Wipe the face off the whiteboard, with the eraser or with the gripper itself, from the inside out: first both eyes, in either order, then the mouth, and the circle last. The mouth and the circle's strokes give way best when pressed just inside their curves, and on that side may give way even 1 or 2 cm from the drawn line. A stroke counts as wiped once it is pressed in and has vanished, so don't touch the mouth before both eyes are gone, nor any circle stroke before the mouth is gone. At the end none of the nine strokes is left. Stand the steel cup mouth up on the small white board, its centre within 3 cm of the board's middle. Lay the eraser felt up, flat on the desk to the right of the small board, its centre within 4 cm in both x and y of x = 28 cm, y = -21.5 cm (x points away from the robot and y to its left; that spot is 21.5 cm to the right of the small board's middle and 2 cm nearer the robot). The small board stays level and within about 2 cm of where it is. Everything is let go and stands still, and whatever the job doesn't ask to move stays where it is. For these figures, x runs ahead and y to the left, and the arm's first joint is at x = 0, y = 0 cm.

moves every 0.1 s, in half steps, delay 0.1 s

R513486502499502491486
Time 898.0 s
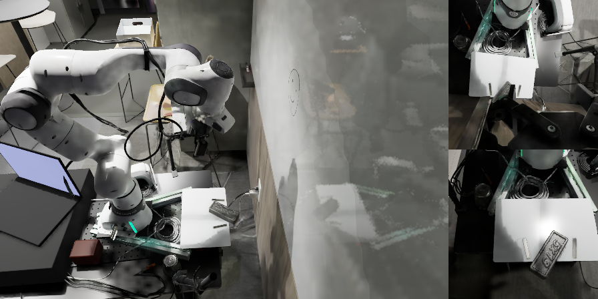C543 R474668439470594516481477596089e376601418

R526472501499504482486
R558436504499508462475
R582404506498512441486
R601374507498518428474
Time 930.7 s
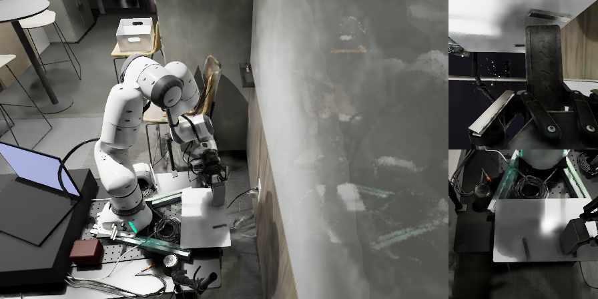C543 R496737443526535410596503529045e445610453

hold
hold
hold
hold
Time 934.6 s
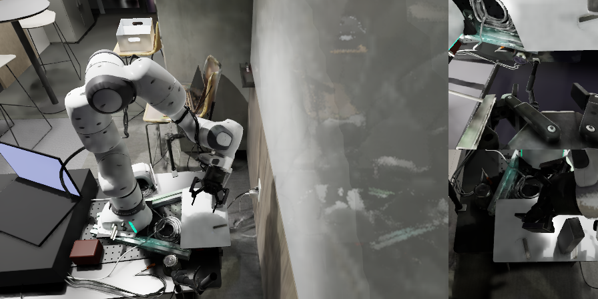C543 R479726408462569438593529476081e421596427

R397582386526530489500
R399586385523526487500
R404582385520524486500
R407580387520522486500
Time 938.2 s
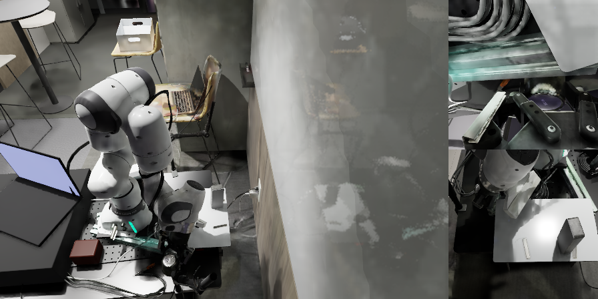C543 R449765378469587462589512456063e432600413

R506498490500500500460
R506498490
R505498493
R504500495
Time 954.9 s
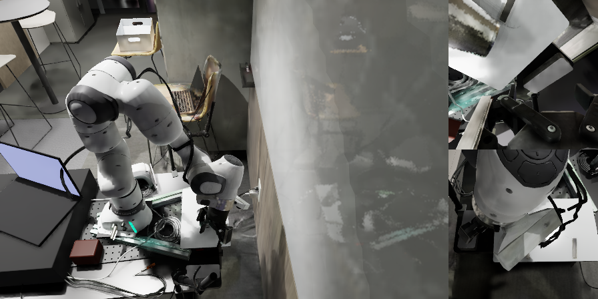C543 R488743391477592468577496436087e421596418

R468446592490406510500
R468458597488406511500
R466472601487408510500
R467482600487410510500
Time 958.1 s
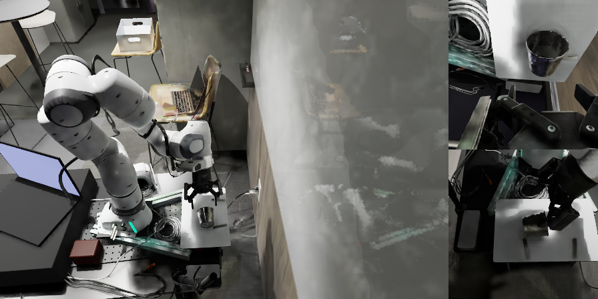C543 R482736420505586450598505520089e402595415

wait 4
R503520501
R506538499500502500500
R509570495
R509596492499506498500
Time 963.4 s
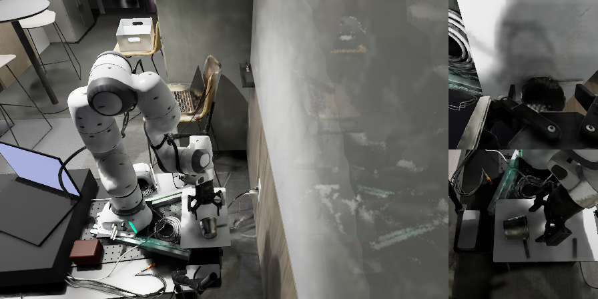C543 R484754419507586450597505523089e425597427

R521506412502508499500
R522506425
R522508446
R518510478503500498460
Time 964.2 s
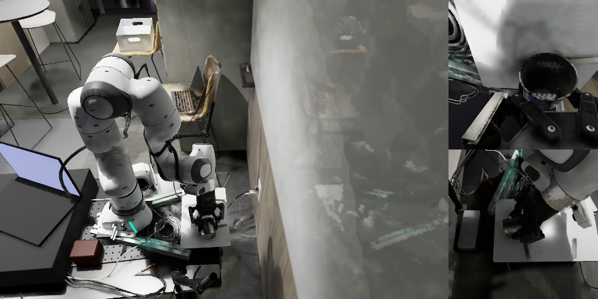C543 R485753406504586448598506518065e425597424

R513510506503498498460
R512510505503498498460
R510510506
R508510502
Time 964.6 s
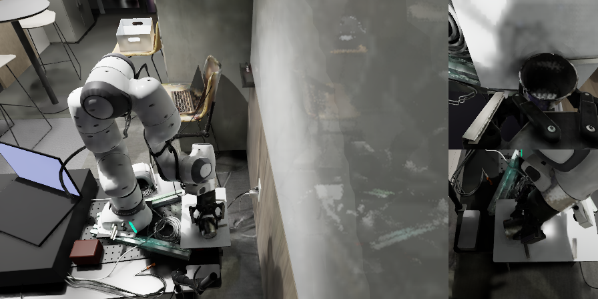C543 R486753406505586449598505519065e425597424

R504510500
R501510497
R499510498
R496510498
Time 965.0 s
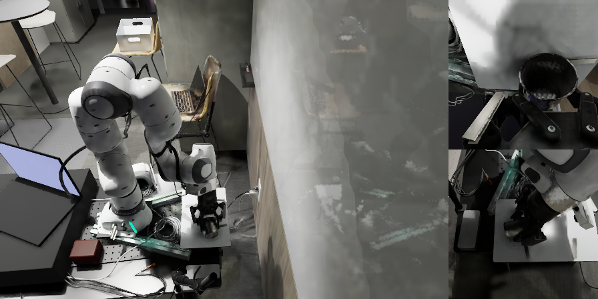C543 R487753407506586450598504520065e425597424

R495510499
R495510499
R495494499499502503490
R496480500502502503490
R495462503509502511490
R495444507515500519490
R496444514528498528490
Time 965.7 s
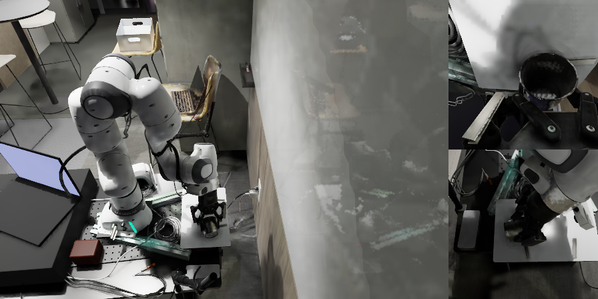C543 R487753407504588452598507520065e424597423

R494448517534496536490
R490460519543494542490
R486470524546492547490
R486474531552490553490
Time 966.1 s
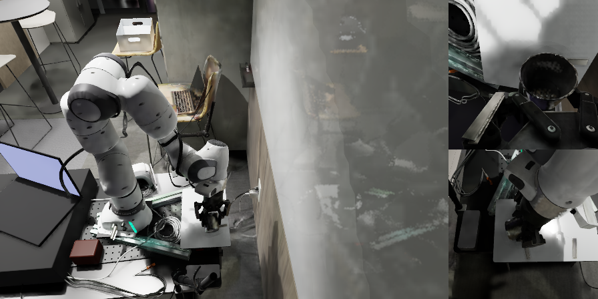C543 R488747409489594468595519523065e420596420

R488478539554490557490
R491480544558488561490
R495484547563488565490
R495488551569484560490
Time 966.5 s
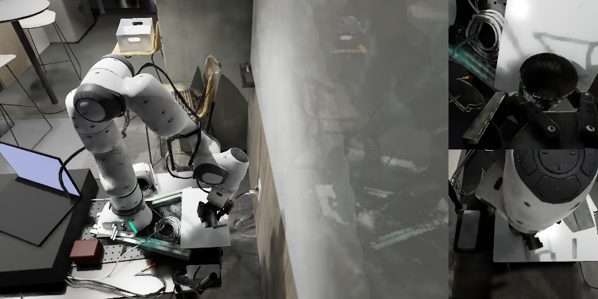C543 R487745413468594490589533532065e423597421

R496492553574482552490
R489498557583480535490
R483500563590480524490
R479500568593484513490
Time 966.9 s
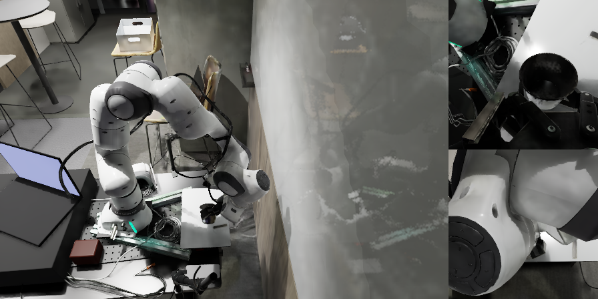C543 R485744418446582517576539552065e440602427

R477496573595486508490
R484504565579488505490
R492512558564490503490
R499520547543494503490
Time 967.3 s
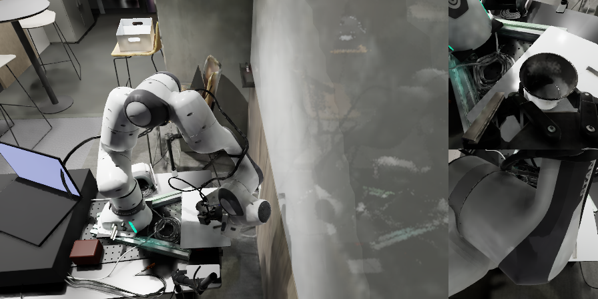C543 R480748425439565546569515571065e453610426

R505524541527498503490
R507516535518500503490
R509506532514500504490
R512500528512502500490
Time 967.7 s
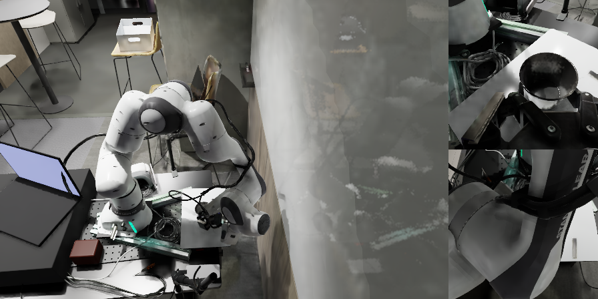C543 R479754427438559551567508574065e460615426

R512502528511502498490
R512502528509502499490
R512502528509502499490
R512502528509502499490
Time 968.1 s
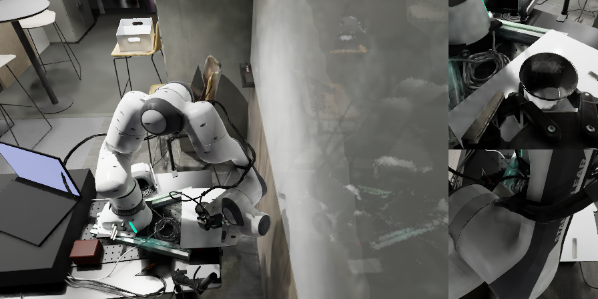C543 R479754427437558551567507574065e461616426

R512502528509502499490
R511502526509502499490
R511502526509502499490
R511502526509502499490
R511502526509502499490
R508502521509502499524
R506502515509502499524
R503502510509502499524
R501498506507504500517
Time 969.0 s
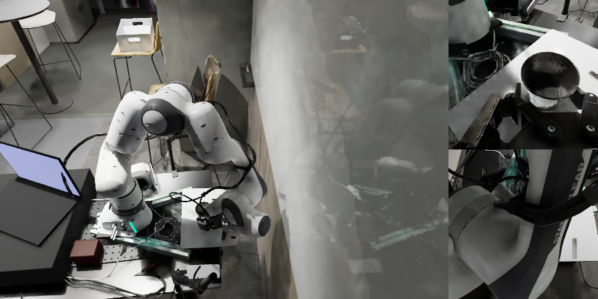C543 R479755426437558551567507574077e462616426

R508478507506504499507
R515460510506504499500
R525424507506502499500
R529392502506502499500
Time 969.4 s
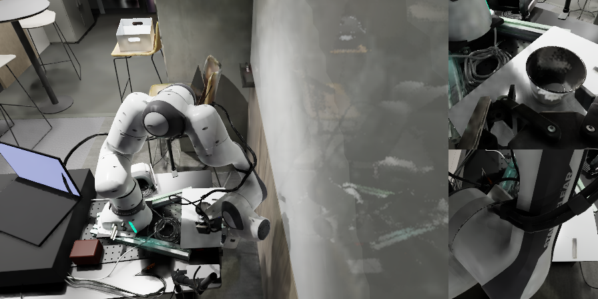C543 R479755424437558552567507574089e462617425

R530364496507502500500
R531348494505502501500
R523362496505504501500
R517384502504504502500
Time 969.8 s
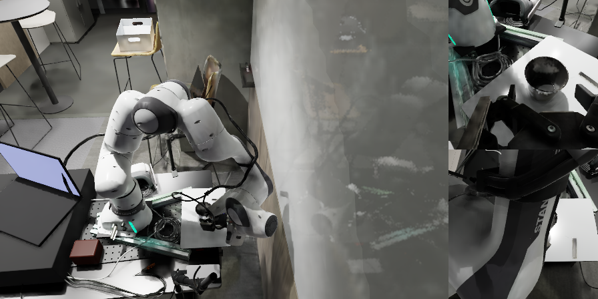C543 R484743421438558552567505574089e458613423

R505418509503504505500
R496444514503502505500
R492460518504500507500
R490466519504500507500
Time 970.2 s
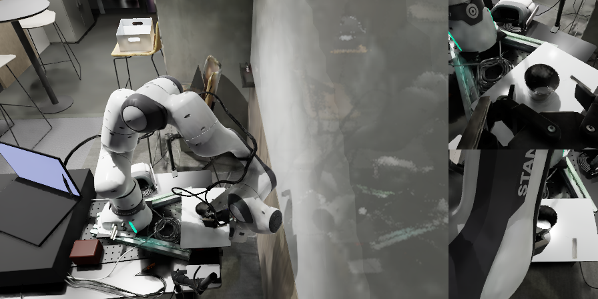C543 R487735419439559553568504574089e453609421

R490466519504500507500
R492466518504500507500
R496470516
R500476512
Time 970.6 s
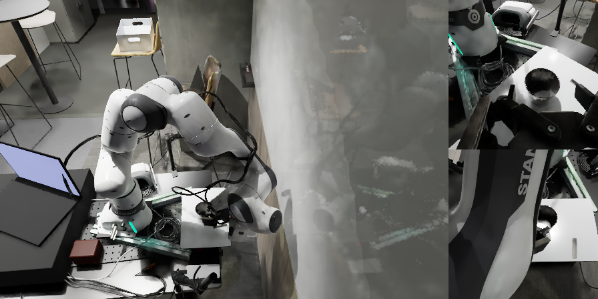C543 R486733420438557554568504574089e453609421

R501486509
R499494505
hold
R498504501
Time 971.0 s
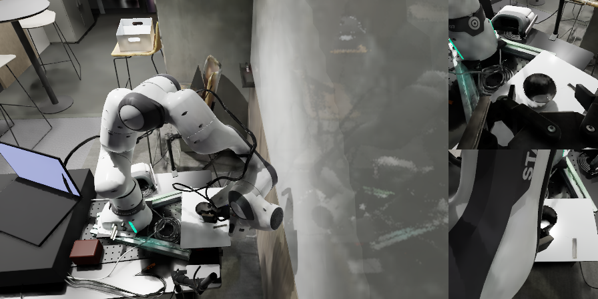C543 R486730422437556554568504574089e451608421

R497504499
R497504499
R497504499
R497504499
R497504499
R498504501
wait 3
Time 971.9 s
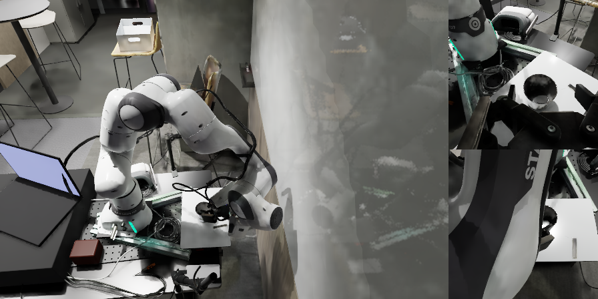C543 R486730422437556554567505574089e451608422

hold
hold
hold
hold
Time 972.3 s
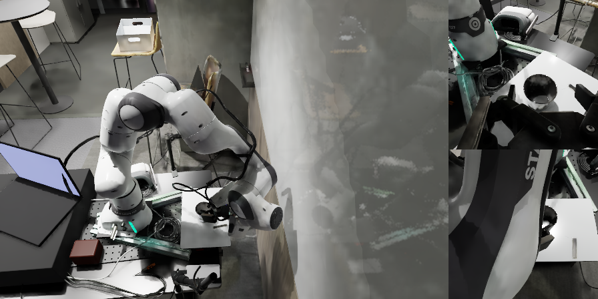C543 R485730422437556554567505574089e451608422

hold
hold
hold
hold
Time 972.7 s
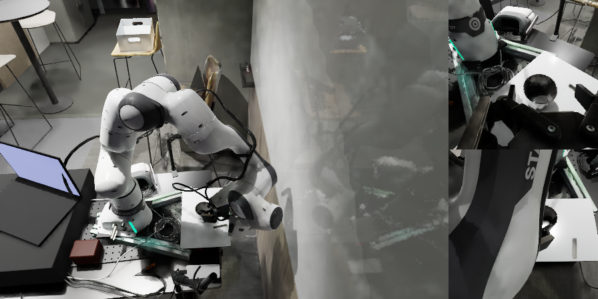C543 R485730422437556554567505574089e451608422

hold
hold
hold
hold
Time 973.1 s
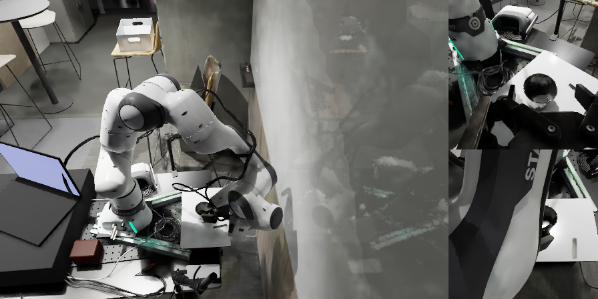C543 R486731422437556554567505574089e451608422

done
